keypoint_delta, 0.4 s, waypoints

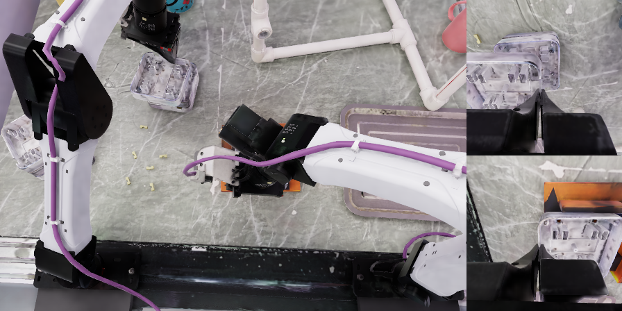R 37 652 164, -32 95 -2, 0 2 100, 2. L -150 599 438, -20 98 2, 24 3 97, 2. Camera 706, -2 94 34, 100 2 0

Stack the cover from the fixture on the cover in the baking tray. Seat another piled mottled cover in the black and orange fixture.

R581443484493498541506497530 L532472414528498523511500544
